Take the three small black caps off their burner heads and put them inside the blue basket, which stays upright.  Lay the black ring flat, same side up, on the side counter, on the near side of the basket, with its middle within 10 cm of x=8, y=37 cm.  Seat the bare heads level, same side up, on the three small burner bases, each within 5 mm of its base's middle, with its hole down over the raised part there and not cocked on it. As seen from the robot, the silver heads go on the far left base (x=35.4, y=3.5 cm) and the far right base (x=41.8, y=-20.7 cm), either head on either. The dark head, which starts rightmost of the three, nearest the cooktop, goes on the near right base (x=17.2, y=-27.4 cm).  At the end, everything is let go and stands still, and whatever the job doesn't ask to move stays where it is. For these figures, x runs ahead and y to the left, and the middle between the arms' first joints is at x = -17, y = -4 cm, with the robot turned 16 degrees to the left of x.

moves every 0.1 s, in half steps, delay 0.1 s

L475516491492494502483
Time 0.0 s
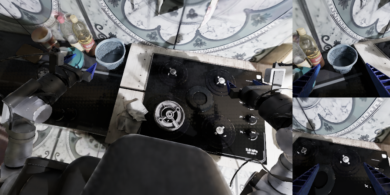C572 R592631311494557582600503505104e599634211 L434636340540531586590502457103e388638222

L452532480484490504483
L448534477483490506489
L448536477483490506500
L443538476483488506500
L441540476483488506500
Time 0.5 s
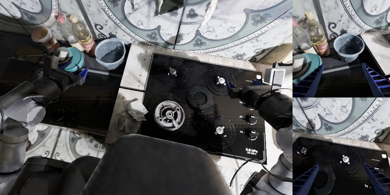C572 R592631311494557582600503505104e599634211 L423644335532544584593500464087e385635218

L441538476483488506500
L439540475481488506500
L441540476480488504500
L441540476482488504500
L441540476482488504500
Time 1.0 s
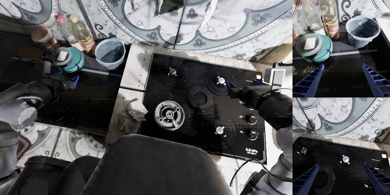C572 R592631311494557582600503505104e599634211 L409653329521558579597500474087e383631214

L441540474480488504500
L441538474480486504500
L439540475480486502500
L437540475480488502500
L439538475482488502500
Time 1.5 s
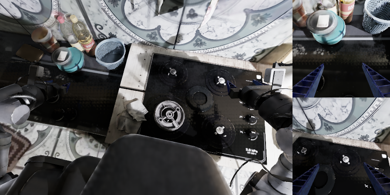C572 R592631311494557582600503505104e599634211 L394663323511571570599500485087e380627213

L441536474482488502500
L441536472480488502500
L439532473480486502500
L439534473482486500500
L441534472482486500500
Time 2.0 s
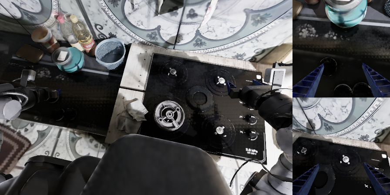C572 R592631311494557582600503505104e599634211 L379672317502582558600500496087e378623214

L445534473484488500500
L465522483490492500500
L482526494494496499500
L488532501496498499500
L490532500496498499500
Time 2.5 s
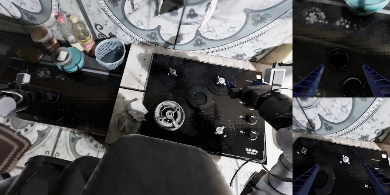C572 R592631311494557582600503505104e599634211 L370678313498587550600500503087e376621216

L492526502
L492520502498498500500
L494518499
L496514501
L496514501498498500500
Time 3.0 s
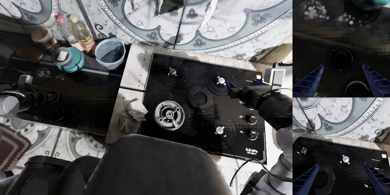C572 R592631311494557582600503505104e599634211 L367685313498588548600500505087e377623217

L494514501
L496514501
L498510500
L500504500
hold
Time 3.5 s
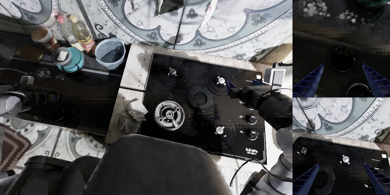C572 R592631311494557582600503505104e599634211 L366687313497588547600500506087e377624218

hold
L497522507
L496542511498500498500
L499548506
L499538506
L500522502500500500464
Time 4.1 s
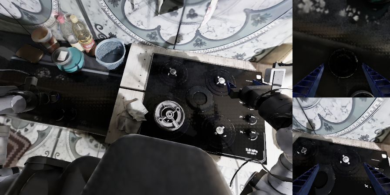C572 R592631311494557582600503505104e599634211 L366693315498589546600500506087e378626221

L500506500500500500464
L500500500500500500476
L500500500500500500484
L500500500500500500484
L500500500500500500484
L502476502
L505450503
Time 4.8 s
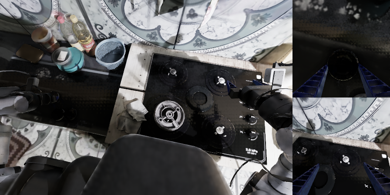C572 R592631311494557582600503505104e599634211 L366695315498589546600500506067e379627221

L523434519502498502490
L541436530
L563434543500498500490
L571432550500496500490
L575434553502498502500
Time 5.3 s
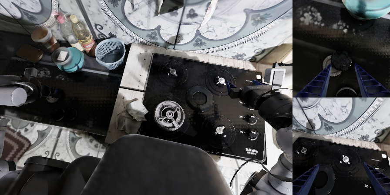C572 R592631311494557582600503505104e599634211 L373682320496589545600500509053e376623225

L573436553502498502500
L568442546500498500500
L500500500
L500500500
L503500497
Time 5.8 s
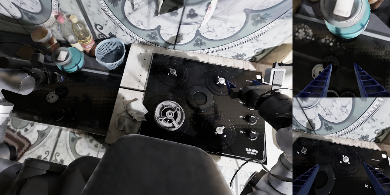C572 R592631311494557582600503505104e599634211 L387669331495588547599500510051e376619237

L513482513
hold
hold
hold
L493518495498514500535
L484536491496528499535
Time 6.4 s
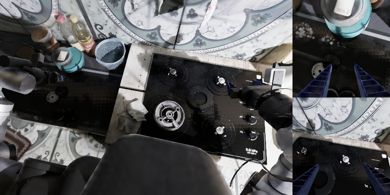C572 R592631311494557582600503505104e599634211 L387669330496589546600500509057e376619238

L474548485496532499524
L473546488496534499506
L472546486494534501500
L470544486496532501500
L473540488496534501500
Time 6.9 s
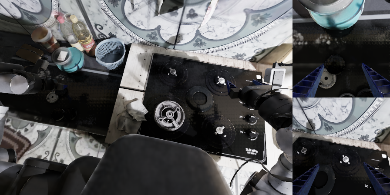C572 R592631311494557582600503505104e599634211 L382680327510590542597500477086e376620236

L473536488496534501500
L478548493496530501500
L480564494496528501500
L488556494498520498500
L493540497498506498500
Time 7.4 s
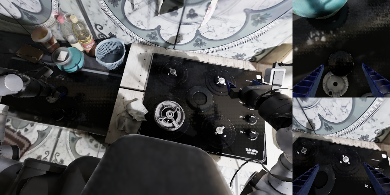C572 R592631311494557582600503505104e599634211 L377692324520592534586500449086e377621239

L498534500
L500522500500500500464
L500508500500500500464
L498500500500500500476
L498500500500500500484
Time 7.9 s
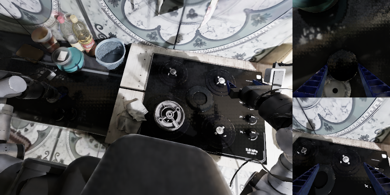C572 R592631311494557582600503505104e599634211 L377698324521592534585499448067e378623240

L500500500500500500484
L500500500500500500484
L502474502
L505448503500498500490
L527428519502492502490
L551428525502486502490
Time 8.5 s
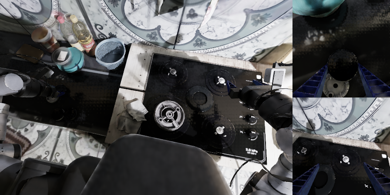C572 R592631311494557582600503505104e599634211 L378691325521592534587499450067e377621241

L569428536504482501490
L577430542502480500490
L584430547504482499490
L581430550504480501490
L574438545502482502490
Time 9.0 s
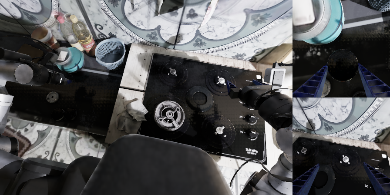C572 R592631311494557582600503505104e599634211 L395674334514591538595499469067e377617246

L565442545504484501490
L536468525502492502490
L514488509
hold
hold
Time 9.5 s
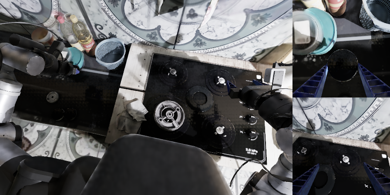C572 R592631311494557582600503505104e599634211 L406665341510591541597500477067e380615255

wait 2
L521500520502492500490
L545498537502484500490
L559498542502486498490
L557498545502486500490
L557498545502482500490
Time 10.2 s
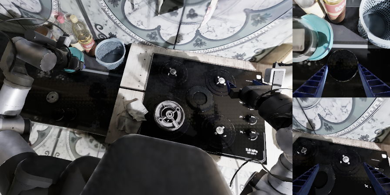C572 R592631311494557582600503505104e599634211 L413665348505590543599500488067e386616262

L559498544502484500490
L557498545502484500490
L560498546502482500490
L559498544502484500490
L557500545502484500490e558488547
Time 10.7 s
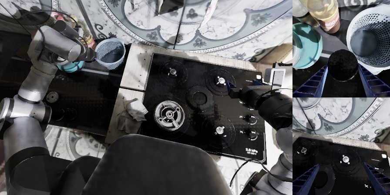C572 R592631311494557582600503505104e599634211 L427665360498590545600500505067e399618275

L556504547502482500490e561484546
L556506547502482500490
L555516543500482500490
L551526544500480500490
L546530541500480500490
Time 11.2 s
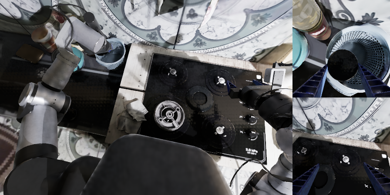C572 R592631311494557582600503505104e599634211 L440666370491589545598500520067e414616285

L530544534500486500490
L519558529500492500490
L509566523498492500490
L504566520
L496568517
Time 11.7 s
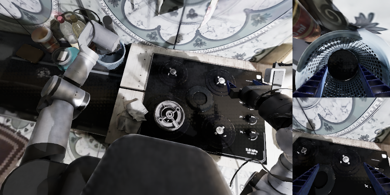C572 R592631311494557582600503505104e599634211 L448680380486589544595499531067e432614290

L490564510
L495534503500498502514
L498508500500498502506
hold
hold
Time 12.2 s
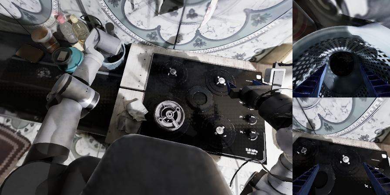C572 R592631311494557582600503505104e599634211 L447689382485589544595500532075e440613291

hold
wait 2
L503474493
L503446487
L504416481
L506402474
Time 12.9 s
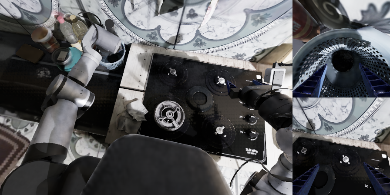C572 R592631311494557582600503505104e599634211 L446684381484589543595501533073e436614290

L489416468500504498514
L473438461499506496514
L453464455498506498508
L451478456
L446492453498504498500
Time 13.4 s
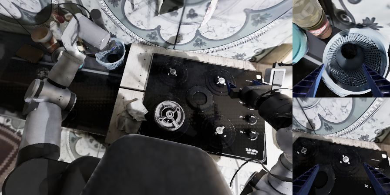C572 R592631311494557582600503505104e599634211 L440665371487589543596500529086e418615287

L444498453498504498500
L443500455498504498500
L445506455496504499500
L442510453496504501500
L445512455e435488457
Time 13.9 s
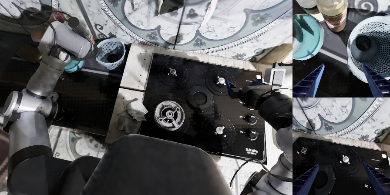C572 R592631311494557582600503505104e599634211 L426665359489591541597500526086e402617278

L445514455498504498500e434484453
L441516456
L443516455498502498500
L445516455496502499500
L443518455
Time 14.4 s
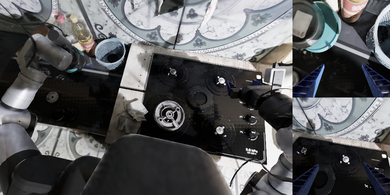C572 R592631311494557582600503505104e599634211 L412669348491591539597499523086e388615266

L443518457498502500500
L443518455498504500500
L443516455
L443516455496502499500
L445516455
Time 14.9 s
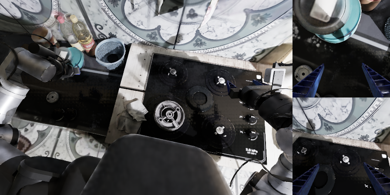C572 R592631311494557582600503505104e599634211 L398673337493592538598500520086e378612253

L441514456498502500500
L443514455
L443510455496500501500
L442510453496502499500
L441508456
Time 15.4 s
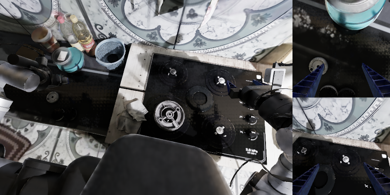C572 R592631311494557582600503505104e599634211 L385676326494593536599500517086e373610240

L440514454498500498500
L443516455
L448514460498500500500
L465510473
L478518486
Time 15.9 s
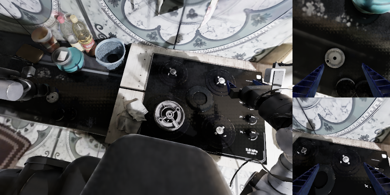C572 R592631311494557582600503505104e599634211 L372679317495594534599500515086e371609230

L484526491
L483528489498500498500
L486524491
L490518494
L493514497
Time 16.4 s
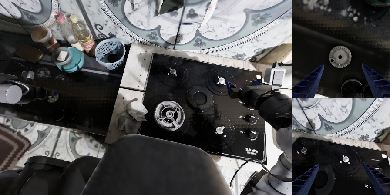C572 R592631311494557582600503505104e599634211 L368685314495594534599500515086e372611228

L492512500
L491512498
L493512497
L493512497
L496506499
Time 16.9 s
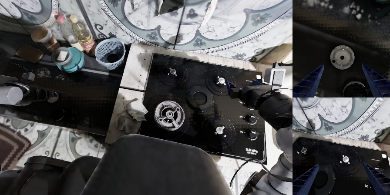C572 R592631311494557582600503505104e599634211 L366688313496594534599499515086e372613227

hold
hold
hold
L499520506
L499540513
L502544508
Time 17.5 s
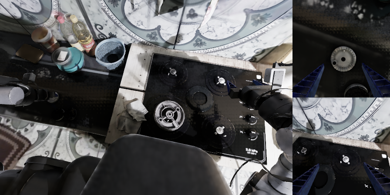C572 R592631311494557582600503505104e599634211 L366691314495594534599500515086e373614228

L499534506498500500500
L500518502498500500463
L500506502500500500463
L500500500500500500475
L500500500500500500485
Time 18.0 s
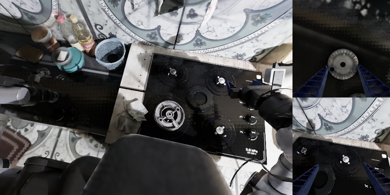C572 R592631311494557582600503505104e599634211 L366697315495594533599500515064e374617230

L500500500500500500485
L500500500500500500484
L502476500
L506452501
L532436505500504500490
L558436503500508500490
L579434505502512500490
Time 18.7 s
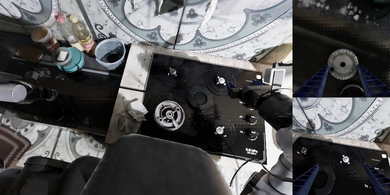C572 R592631311494557582600503505104e599634211 L370688315496594533599500514064e373613230

L585434505502514500490
L590434507500514500490
L590434507500514502490
L590434508502514502490
L590434507502514500490
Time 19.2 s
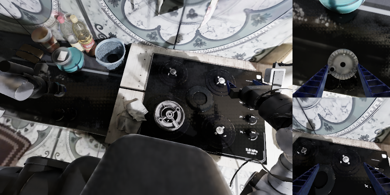C572 R592631311494557582600503505104e599634211 L389673316498594533600500504064e371608233

L581440506502514500490
L571448507500512500490
L540472503500506500490
L513490503
hold
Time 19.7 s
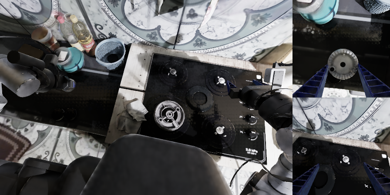C572 R592631311494557582600503505104e599634211 L407660318502594534600500495064e372602242

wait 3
L531500499500504500490
L560502501500508500490
L569500505500512500490
Re510490490 L569500505500512500490
Re511488487 L573500504500512500490
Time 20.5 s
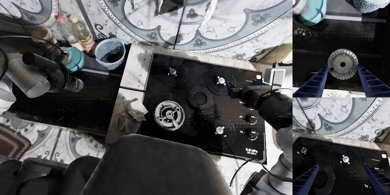C572 R592631311494556582600503505104e599634211 L418661318504594533600500490064e373601248

L573500504500512502490
R500502500500500498500 L573500504500510500490
L575500504500512500490
L573502504500512500490
L573500504502510500490e533506548
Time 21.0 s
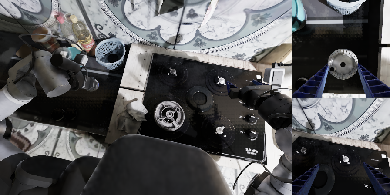C572 R592631311495557582600502505104e600633209 L436661319506594532598500481064e380605260

L573500504502510500490e536500549
L571500505500512500490
Re506492492 L571502505500512500490
Re506492492 L571502507500510500490
L571502505500510500490e545494545
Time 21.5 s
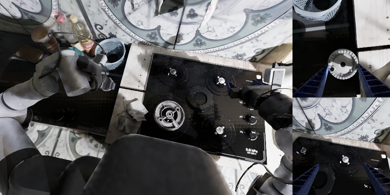C572 R592631311495557582600502505104e601632209 L454662319509594532596500472064e391608272

R498500500500500498500 L571502505500510500490e545486543
L571502505500510500490
L569502505500508500490
L569500505500508500490
L571500505500510500490e553484533
